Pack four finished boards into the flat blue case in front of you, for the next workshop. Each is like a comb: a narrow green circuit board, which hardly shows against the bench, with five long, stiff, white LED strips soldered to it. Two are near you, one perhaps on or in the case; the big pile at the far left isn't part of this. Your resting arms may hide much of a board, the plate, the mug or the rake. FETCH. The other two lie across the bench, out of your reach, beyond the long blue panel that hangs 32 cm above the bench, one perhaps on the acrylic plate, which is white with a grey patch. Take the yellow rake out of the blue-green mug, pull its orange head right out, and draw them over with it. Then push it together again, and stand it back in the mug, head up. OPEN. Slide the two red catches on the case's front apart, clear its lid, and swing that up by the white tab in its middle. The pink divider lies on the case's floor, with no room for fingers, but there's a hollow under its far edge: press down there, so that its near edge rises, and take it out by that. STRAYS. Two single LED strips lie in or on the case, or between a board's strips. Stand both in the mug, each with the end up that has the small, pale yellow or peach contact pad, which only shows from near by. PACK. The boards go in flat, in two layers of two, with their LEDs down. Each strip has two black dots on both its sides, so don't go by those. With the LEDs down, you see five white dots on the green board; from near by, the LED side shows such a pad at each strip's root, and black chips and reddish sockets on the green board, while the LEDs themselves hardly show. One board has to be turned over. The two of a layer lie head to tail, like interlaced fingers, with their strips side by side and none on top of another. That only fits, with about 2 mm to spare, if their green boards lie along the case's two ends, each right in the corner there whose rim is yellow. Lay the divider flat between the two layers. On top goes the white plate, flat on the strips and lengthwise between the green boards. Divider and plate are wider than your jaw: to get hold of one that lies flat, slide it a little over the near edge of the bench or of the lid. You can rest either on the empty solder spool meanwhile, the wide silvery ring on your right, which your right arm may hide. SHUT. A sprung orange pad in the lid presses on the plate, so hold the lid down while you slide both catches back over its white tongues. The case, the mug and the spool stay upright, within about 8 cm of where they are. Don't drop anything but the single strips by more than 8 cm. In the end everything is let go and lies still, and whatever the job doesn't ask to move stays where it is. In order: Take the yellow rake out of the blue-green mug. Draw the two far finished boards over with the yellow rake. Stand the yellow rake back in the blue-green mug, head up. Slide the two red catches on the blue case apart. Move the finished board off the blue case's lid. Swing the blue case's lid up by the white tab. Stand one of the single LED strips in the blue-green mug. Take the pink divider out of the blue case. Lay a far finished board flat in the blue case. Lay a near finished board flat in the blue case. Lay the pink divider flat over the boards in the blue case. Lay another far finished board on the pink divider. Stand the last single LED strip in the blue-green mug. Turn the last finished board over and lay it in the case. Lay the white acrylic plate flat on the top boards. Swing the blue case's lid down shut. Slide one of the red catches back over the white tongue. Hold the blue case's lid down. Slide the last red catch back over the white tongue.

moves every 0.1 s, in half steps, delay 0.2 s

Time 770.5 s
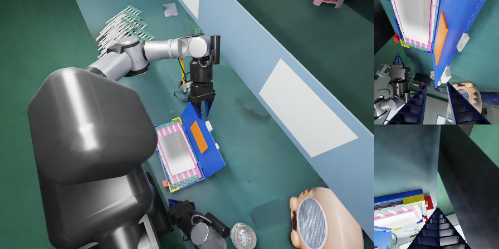C565 R477726261450577540418472451000e491649174 L516680342504583444583528548036e448633385

L513504500504502497500e511480501
L513504502504502497500
L511502501502504496500
L513502500502504496500
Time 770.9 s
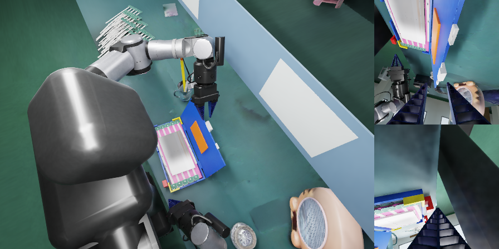C565 R477726261450577540418472451000e491649174 L519680341504583445586525544036e451631384

L511504501
L504504502
L501502503e501490503
Le501490503
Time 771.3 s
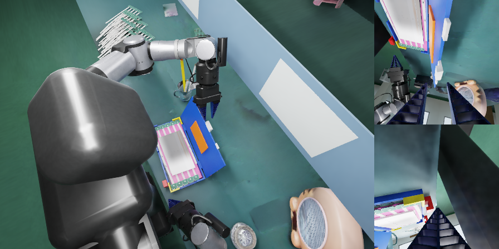C565 R477726261450577540418472451000e491649174 L521680340504584445588523542036e453631383

L501502503
hold
hold
hold
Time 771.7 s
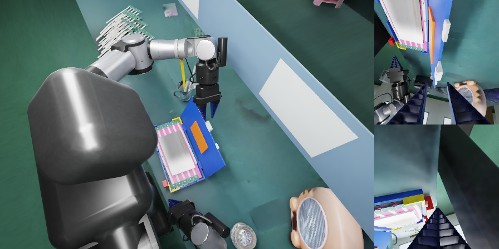C565 R477726261450577540418472451000e491649174 L521681341504584445587523543036e453630384

hold
L502520487500502500507
L504538475500502500507
L496546469
L493544470502502501500
L477520475504508497500
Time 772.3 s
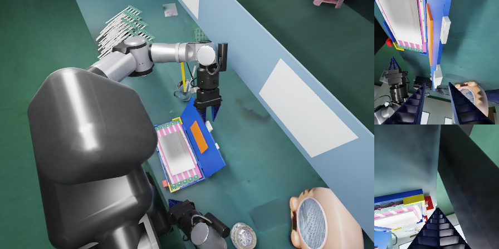C565 R477726261450577540418472451000e491649174 L522685337505584445588523542042e453632383

L461498480503512495500
L446488482503516495500
L437488475503520495500
L455492482502514496500
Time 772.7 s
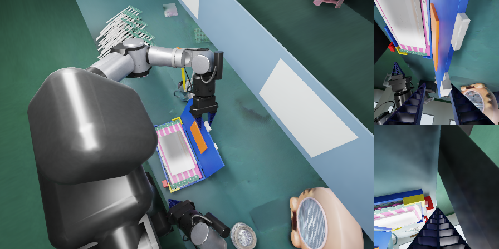C565 R477726261450577540418472451000e491649174 L516688333503585447591520537042e449634384

L454498481498514495500
L442502477496518494500
L435504474496520494500
L437508475494522490500
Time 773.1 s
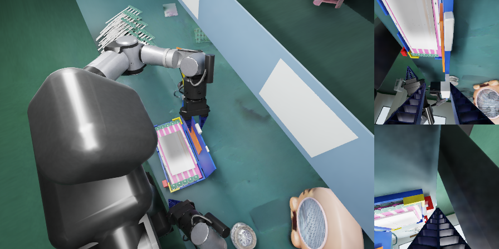C565 R477726261450577540418472451000e491649174 L505687328500585447596516525042e443635387

L435514474493526487500e451524504
L447512480494520490500e460524500
L452516480491520487500
L447524480490524479500
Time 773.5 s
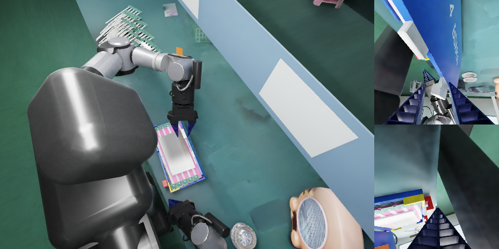C565 R477726261450577540418472451000e491649174 L492689323497583444599509508042e434638388

L447528480489526478500
L453528483489526478500
L460530486489524477500
L465532489492524476500
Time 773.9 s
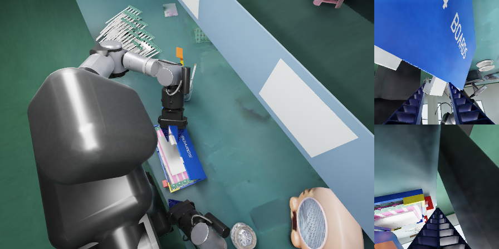C565 R477726261450577540418472451000e491649174 L482694319498578438599493488042e424642388

L467530485491524478500
L469530486492524476500
L471534487495524475500
L472536488497524476500
